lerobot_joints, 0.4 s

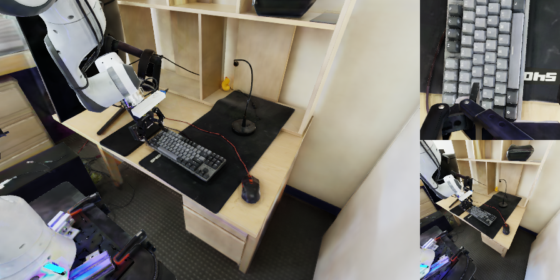R joints -24 20 40 -135 -58 140 -27, 495 95 91, 16 -33 -93, -99 -1 -17, 88. Camera 67 -469 631, 64 44 -63, 57 -82 1
{"j1.pos": -23.9, "j2.pos": 19.9, "j3.pos": 39.9, "j4.pos": -135.1, "j5.pos": -58.2, "j6.pos": 139.5, "j7.pos": -26.8, "grip.pos": 100}

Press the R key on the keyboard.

{"j1.pos": -23.3, "j2.pos": 27.3, "j3.pos": 37.9, "j4.pos": -128.4, "j5.pos": -53.1, "j6.pos": 132.8, "j7.pos": -33.9, "grip.pos": 99}
